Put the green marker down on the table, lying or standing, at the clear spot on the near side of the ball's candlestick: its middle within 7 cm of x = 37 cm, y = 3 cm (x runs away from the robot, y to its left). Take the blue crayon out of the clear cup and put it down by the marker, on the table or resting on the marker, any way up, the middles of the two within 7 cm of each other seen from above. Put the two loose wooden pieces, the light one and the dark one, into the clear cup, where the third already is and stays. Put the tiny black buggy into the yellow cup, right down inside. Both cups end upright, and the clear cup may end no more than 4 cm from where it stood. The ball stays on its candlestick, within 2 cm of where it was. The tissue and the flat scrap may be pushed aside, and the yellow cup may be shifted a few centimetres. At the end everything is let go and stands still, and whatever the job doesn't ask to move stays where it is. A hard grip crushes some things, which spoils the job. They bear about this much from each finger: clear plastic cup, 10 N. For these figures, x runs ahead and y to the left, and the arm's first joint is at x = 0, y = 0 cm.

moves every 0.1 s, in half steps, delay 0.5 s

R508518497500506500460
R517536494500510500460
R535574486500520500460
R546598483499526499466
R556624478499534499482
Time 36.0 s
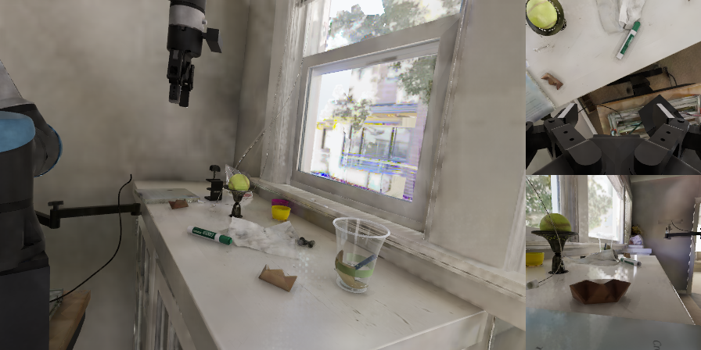C508 R451489423497600501504501400085

R557632476499538499491
R558638475500538500500
R558638475499538501500
R553624478499534501500
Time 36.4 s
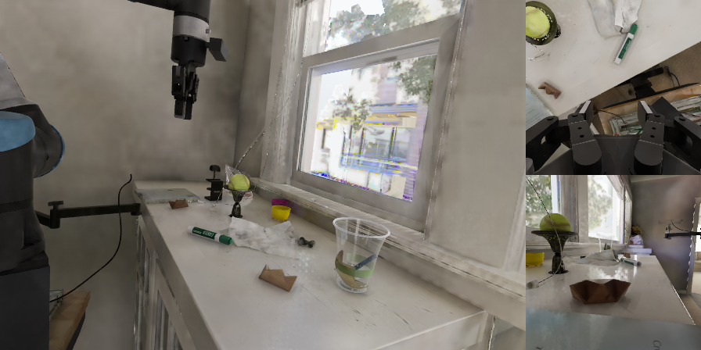C508 R455496422498600501496501400047

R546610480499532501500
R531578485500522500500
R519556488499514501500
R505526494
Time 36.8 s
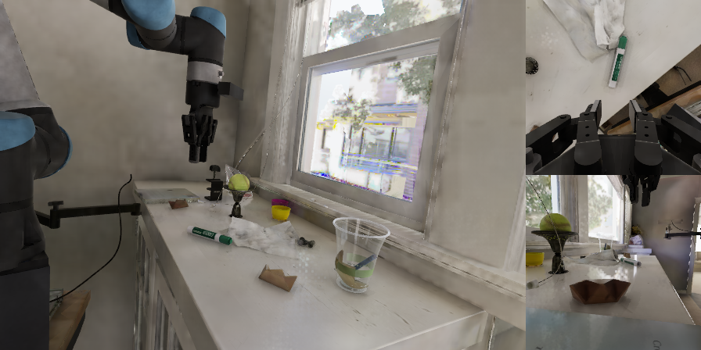C508 R466520418500600501473501404033

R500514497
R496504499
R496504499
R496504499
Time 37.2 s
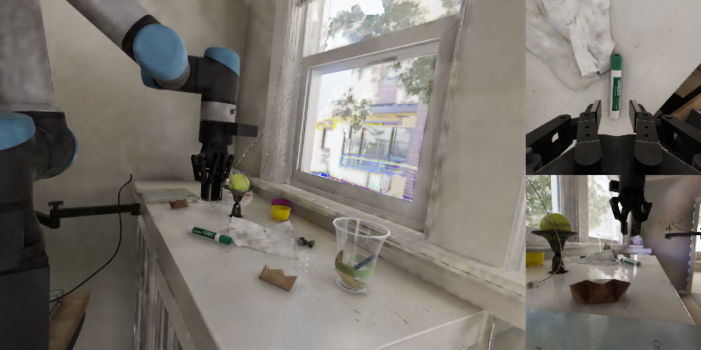C508 R475537415500600501457501410033

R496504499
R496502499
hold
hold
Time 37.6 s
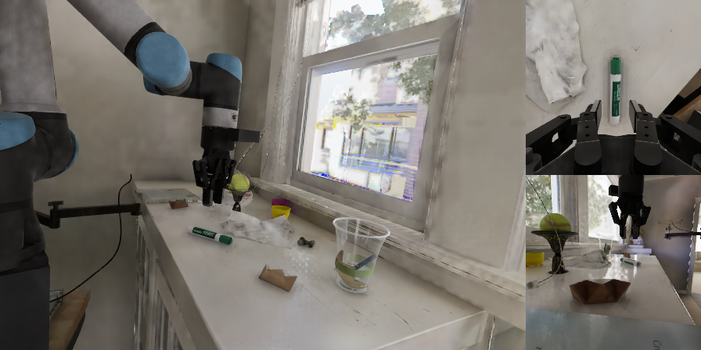C508 R476539414500600500456500410033

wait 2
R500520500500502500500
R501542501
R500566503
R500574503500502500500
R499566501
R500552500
